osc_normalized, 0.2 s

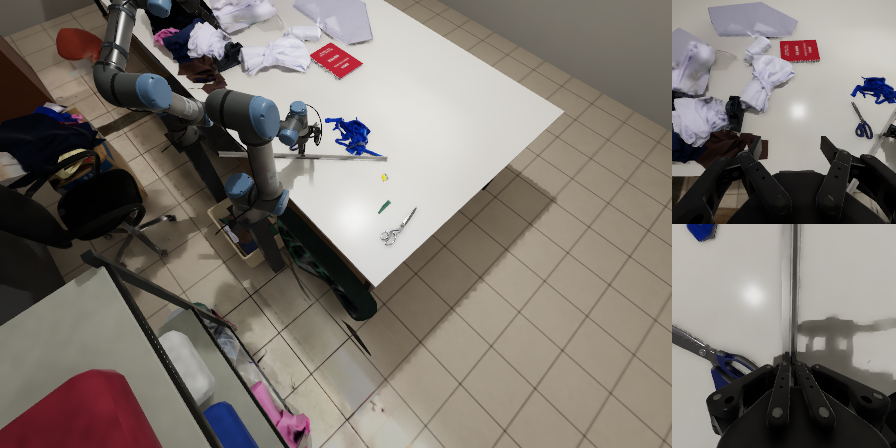R 397 -217 28, -1 0 -100, -67 -74 0, 3. L 374 365 436, 48 0 -88, 1 -100 0, 88. Camera -187 -1091 1300, 31 32 -89, 74 -67 2

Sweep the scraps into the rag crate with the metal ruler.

[0.006, -0.006, 0.000, 0.000, 0.000, 0.000, 1.00, 0.000, 0.000, 0.000, 0.000, 0.000, 0.000, -1.00]
